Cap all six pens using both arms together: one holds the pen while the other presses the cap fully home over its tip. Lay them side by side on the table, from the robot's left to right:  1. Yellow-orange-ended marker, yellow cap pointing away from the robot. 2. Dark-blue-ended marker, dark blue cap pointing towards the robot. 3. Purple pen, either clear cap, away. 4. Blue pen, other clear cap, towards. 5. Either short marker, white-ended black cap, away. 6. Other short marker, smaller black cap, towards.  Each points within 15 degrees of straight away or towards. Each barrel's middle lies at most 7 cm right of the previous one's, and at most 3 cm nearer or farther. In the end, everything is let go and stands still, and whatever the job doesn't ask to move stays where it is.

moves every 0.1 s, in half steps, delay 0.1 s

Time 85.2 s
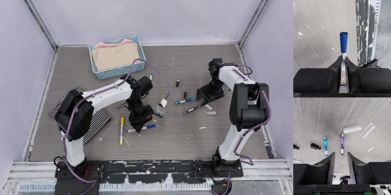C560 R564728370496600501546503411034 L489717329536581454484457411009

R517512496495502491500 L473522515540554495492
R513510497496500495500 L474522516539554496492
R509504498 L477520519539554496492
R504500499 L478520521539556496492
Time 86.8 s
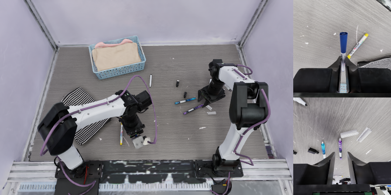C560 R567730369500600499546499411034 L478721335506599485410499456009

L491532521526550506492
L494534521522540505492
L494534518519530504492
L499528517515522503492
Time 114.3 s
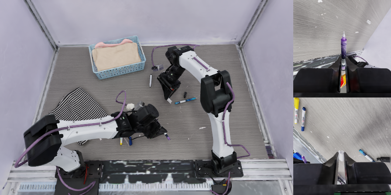C560 R518721374455586476560549563014 L516710327553577535565436542008

R397450446458514525490
R402448439458514525490
R410448437458512522490
R424448438461512519490
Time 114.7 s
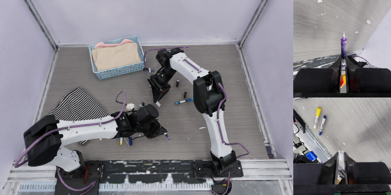C560 R504719367447578466558562553014 L516710327553577535565436542008

R444454440466510518490
R462458443470510515490
R476464447475508513490
R483460462483506511490
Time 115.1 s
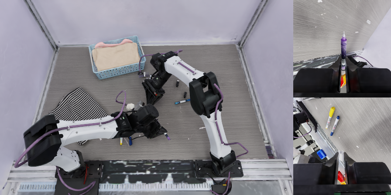C560 R498718359443570457557571542014 L516710327553577535565436542008

R485450470493506514490
R488444476499504514490
R494444474499504514490
R492444481500502513490
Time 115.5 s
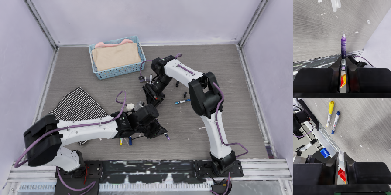C560 R498719356443568455558573537014 L516710327553577535565436542008

R493448480500502513490
R495450478499502511490
R497450474499502511490
R493448480500502513490
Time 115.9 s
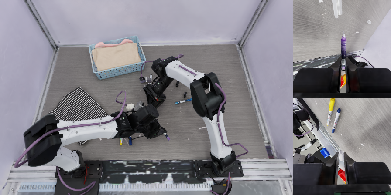C560 R499719354442568455557573537014 L515710327553577535565437542008

R490448485500502513490
R488450489500502513490
R487452490499502511490
R488452489499502511490
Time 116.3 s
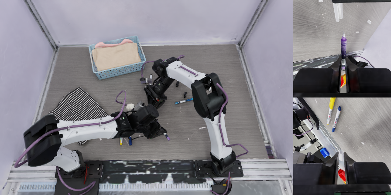C560 R499718353442568455557573537014 L515710327553577535565437542008

R488452489499502511490
R488456489499502511490
R492468491498502507490
R496486493
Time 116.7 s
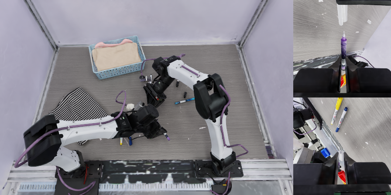C560 R498713352439566457554575538014 L515710327553577535565437542008

R502502493
R505508496
R505508496
R503508500
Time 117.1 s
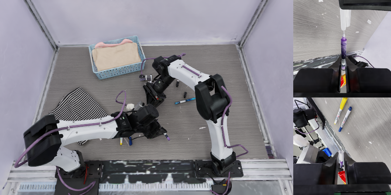C560 R497711352438565456553576537014 L515710327553577535565437542008

R503508500
R501508502
R501508502
R501508502
R501508502
R501508502
R500506500
R499504498500498500490
R497504497
R496502495
R496500495
R496500495
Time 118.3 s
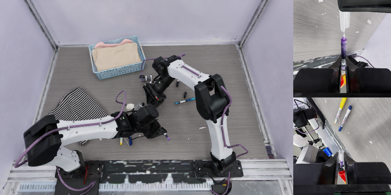C560 R497711351438565456553576537014 L515710327553577535565437542008

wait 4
L498500507
L496500511500496500493
L494500515
L493500516500494500493
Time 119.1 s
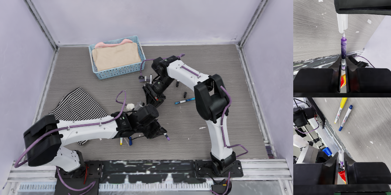C560 R497711350438565455553576537014 L515710327553577535565437541008

L492500522500494500493
L491500523500492500493
L493500519
L495500512
